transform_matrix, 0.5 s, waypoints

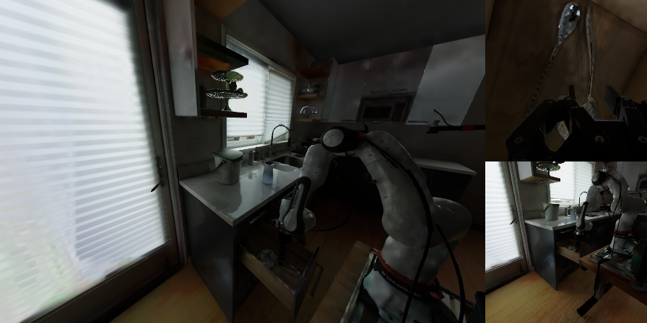R 366 108 -255, -14 24 -96, -48 83 28, 46. Camera 63 627 469, 76 -58 -29, -60 -80 3
matrix: -0.867 -0.477 -0.142 0.366 -0.498 0.833 0.241 0.108 0.003 0.280 -0.960 -0.255; gripper: 0.046

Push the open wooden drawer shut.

matrix: -0.881 -0.448 -0.151 0.358 -0.473 0.842 0.258 0.069 0.012 0.299 -0.954 -0.146; gripper: 0.035
